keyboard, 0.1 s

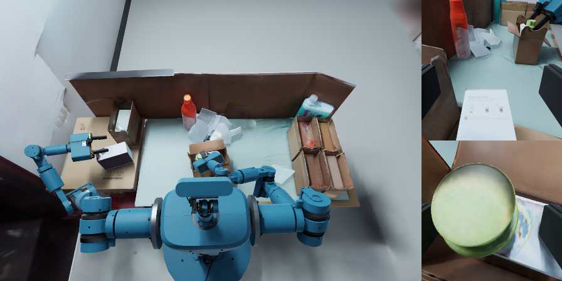R -41 1218 558, -32 76 56, 87 0 50, 71. L -546 1124 595, 92 25 29, 31 -2 -95, 72. Camera 1396, 1 88 48, 100 -1 0

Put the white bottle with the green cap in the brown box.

R> a1 r1
